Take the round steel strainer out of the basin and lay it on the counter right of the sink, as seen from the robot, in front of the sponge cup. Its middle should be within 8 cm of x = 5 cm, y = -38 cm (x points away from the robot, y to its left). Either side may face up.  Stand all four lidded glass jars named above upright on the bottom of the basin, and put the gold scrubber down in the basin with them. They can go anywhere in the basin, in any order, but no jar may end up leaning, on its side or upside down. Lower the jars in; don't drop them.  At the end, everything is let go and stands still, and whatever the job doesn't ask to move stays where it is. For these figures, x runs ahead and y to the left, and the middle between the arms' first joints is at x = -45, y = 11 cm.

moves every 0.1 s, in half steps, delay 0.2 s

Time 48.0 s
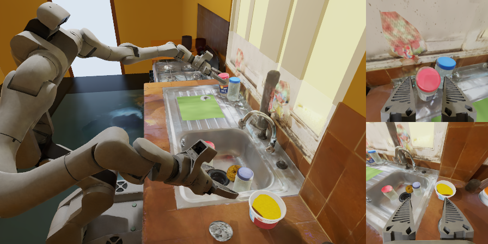C534 R533642371565566538550500413110e403606330 L569649592587549491490500401103e418589568

L500498500500500500460
L500498498500500500460
L500498500500500500460
L500498500500500500460
L492478501500500500460
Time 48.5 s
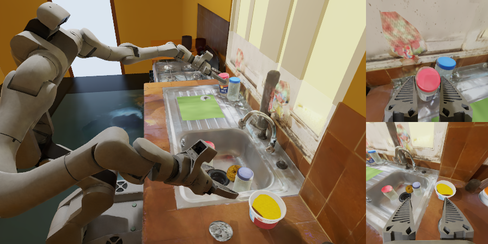C534 R533642371565566538550500413110e403606330 L569649592587549491490500401083e418589568

L484458500500500500460
L477456503
L477464503
L483482504
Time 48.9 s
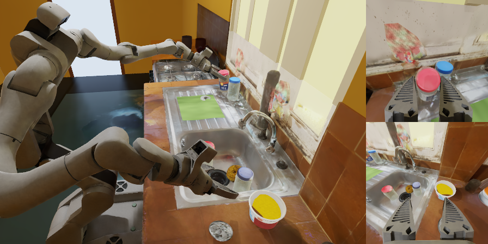C534 R533642371565566538550500413110e403606330 L568642592588547491489500401083e415588570

L492498503
L494506501
L496506500
L496506500
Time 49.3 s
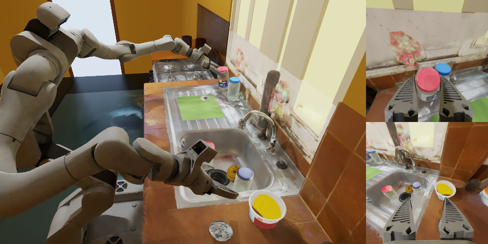C534 R533642371565566538550500413110e403606330 L566638593587548491489501401083e412587571

L496506500
hold
hold
hold
hold
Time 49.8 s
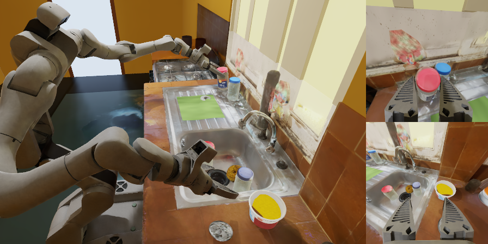C534 R533642371565566538550500413110e403606330 L566638593587548491490500401082e412587571

L490498483500500502490
L480496463500498502490
L462498429501498506490
L447504403503498508490
L441508384503498508490
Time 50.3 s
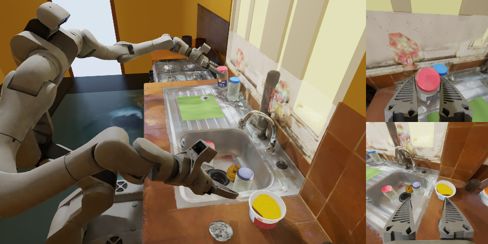C534 R533642371565566538550500413110e403606330 L563636588587548492491499400082e408589572

L442512374501498508490
L450512365499500508490
L458506364499500506490
L470500363500498504490
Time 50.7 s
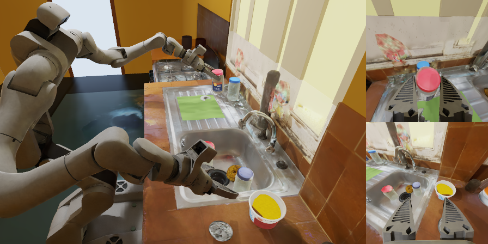C534 R533642371565566538550500413110e403606330 L553634566585552496495500400082e399597571

L480496361
L493492358498498498490
L503490359
L511492354496500498490e553534442
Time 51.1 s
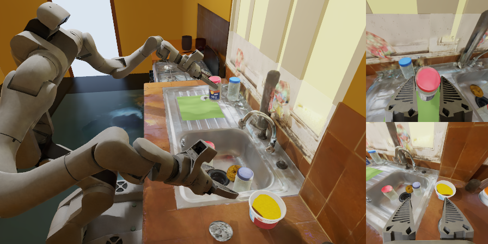C534 R533642371565566538550500413110e403606330 L547634541584554498497501400082e403610562

L517492359498498496490e555520448
L529486377499494494490
L532488371495494493490
L534502371495494495490
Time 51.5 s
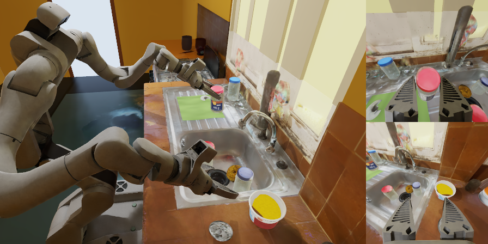C534 R533642371565566538550500413110e403606330 L548636513584555500498503400082e414619549

L535514373494492497490
L536536385496492502490
L537552392496490503490
L534580417495488505490e519514412
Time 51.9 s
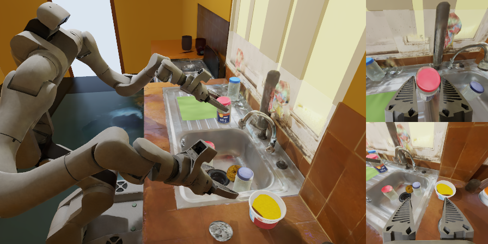C534 R533642371565566538550500413110e403606330 L553640487584554503502502400082e424624532

L531600429493490505490
L522618450495490507490
L522622470497490508490e495510443
L518614486497492506490e490512446
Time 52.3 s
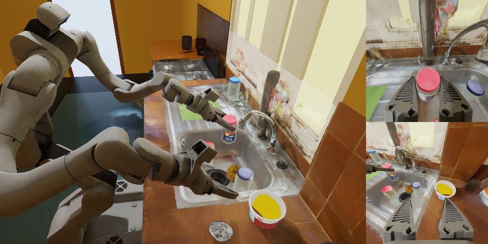C534 R533642371565566538550500413110e403606330 L559658472581558508508502400082e428625517

L507612477493494505490
L505584489496496503490
L507558495
L508532499
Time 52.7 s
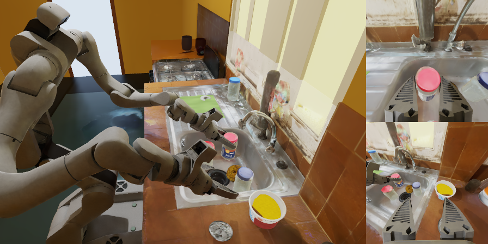C534 R533642371565566538550500413110e403606330 L561681469578562511513501401082e428627509

L508520499e496504485
L506508499e495504487
L499506494
L498506496
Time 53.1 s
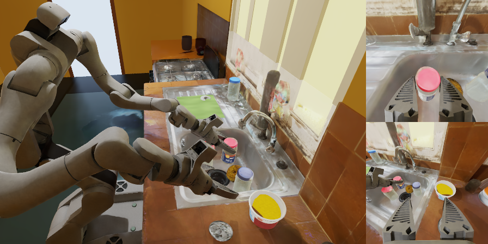C534 R533642371565566538550500413110e403606330 L563687469578562511513501401082e427627508

L498506496
L498506496
L498506496
L498506496
L498506498
L498506498500498500523
L498504496500498500523
L489484495500500500521
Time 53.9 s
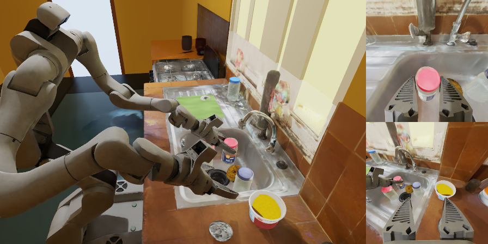C534 R533642371565566538550500413110e403606330 L563688469578561511514501401082e427627507

L480460496500500498504
L479426504
L485402510500502502500
L503392539500504502500
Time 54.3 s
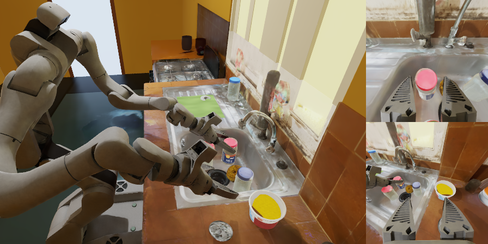C534 R533642371565566538550500413110e403606330 L560682469578561512515500401103e426628507

L517396562500506502500e515490510
L519412597502506500500e512490532
L512430602502508500500
L510446622502508498500
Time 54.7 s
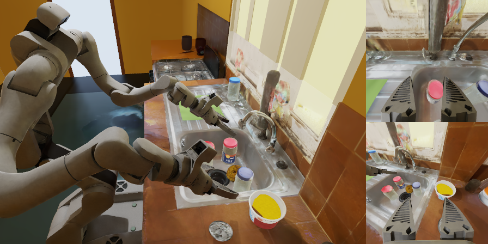C534 R533642371565566538550500413110e403606330 L561663480577563510513499401103e427627511

L509452628502506498500
L506458636504506500500
L506458634504506500500
L506460638504504500500
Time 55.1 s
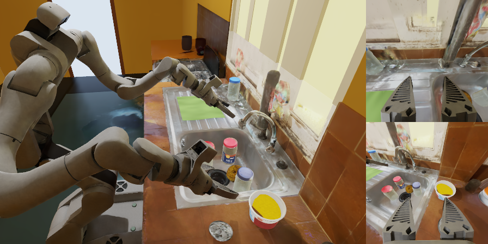C534 R533642371565566538550500413110e403606330 L563652503578562505508499400103e427624526

L504462639504504500500e484434617
L503468641502504500500e475420622
L509460658504502497500
L510458654502502496500
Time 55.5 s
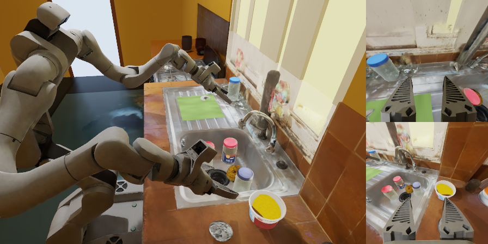C534 R533642371565566538550500413110e403606330 L563645527578563501502499400103e425613546

L510458652502502498500
L511458648502502496500
L509454642
L507464610502500496500
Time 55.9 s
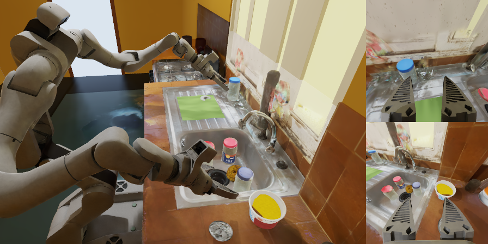C534 R533642371565566538550500413110e403606330 L564640554578563497497499400103e420597563

L509470578e495446522
L509478541
L507480523
L507490505
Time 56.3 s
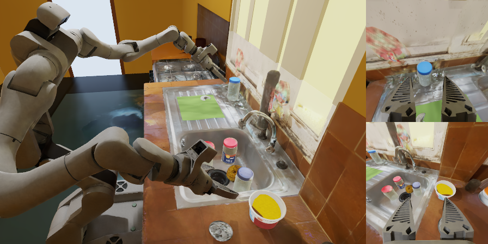C534 R533642371565566538550500413110e403606330 L564636572578563497496500400103e417585570

L506494501
L506494501
L506492501
L504496500
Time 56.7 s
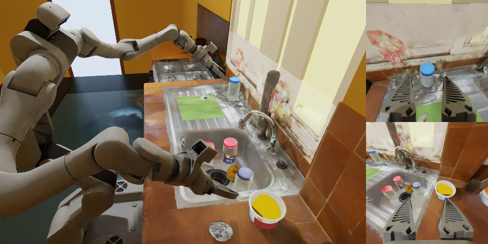C534 R533642371565566538550500413110e403606330 L565634574578562498497500400103e417584570

L504498500
hold
hold
hold
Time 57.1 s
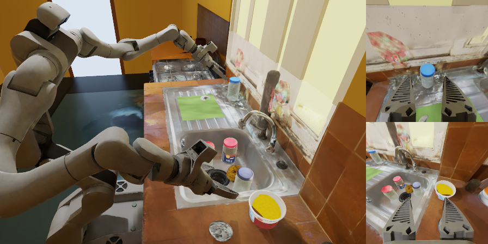C534 R533642371565566538550500413110e403606330 L565634574579562498497500400103e417584570

L514512498
L530526498
L551538498
L565544498
L565538496
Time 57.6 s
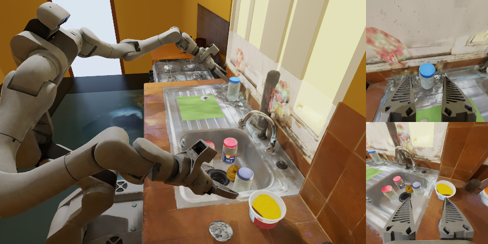C534 R533642371565566538550500413110e403606330 L569638574578562498497500400103e421584568

L557528495
L543518497
L530510498
L516502498
